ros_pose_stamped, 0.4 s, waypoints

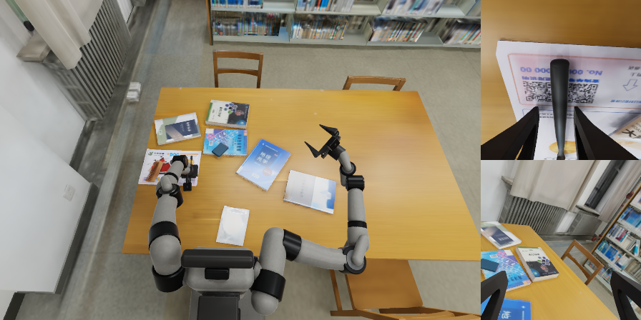R 526 -358 443, 70 71 3, 62 -63 47, 89. L 549 219 16, 23 2 -97, -5 100 0, 31. Camera -117 -45 1287, 52 -1 -85, 2 -100 2
right_pose: {position: {x: 0.5260, y: -0.3576, z: 0.4429}, orientation: {x: -0.559, y: -0.418, z: -0.708, w: 0.108}}
right_gripper: {position: 0.0894}
left_pose: {position: {x: 0.5492, y: 0.2193, z: 0.0159}, orientation: {x: -0.026, y: 0.993, z: 0.006, w: 0.118}}
left_gripper: {position: 0.0310}

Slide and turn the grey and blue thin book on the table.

right_pose: {position: {x: 0.5720, y: -0.4377, z: 0.3508}, orientation: {x: -0.718, y: -0.172, z: -0.654, w: 0.164}}
left_pose: {position: {x: 0.5494, y: 0.2190, z: 0.0161}, orientation: {x: -0.031, y: 0.992, z: 0.003, w: 0.118}}
left_gripper: {position: 0.0326}
